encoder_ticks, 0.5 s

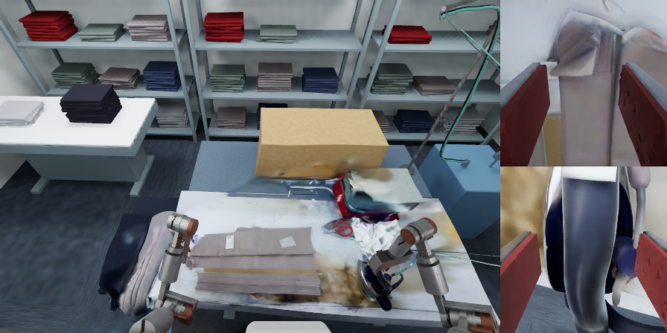R joints 144 -46 -110 -96 61 131 9, 411 -488 149, 0 0 -100, 28 -96 0, 47. L joints -120 -94 106 -100 -6 130 -108, 505 377 99, 0 0 -100, 100 -1 0, 33. Camera -53 67 1291, 69 1 -72, 0 -100 -1
3686,1524,795,957,2747,3541,2146,47,682,977,3249,905,1984,3530,815,33

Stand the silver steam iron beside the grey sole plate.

3674,1542,761,959,2762,3494,2155,47,682,977,3249,905,1984,3530,815,32
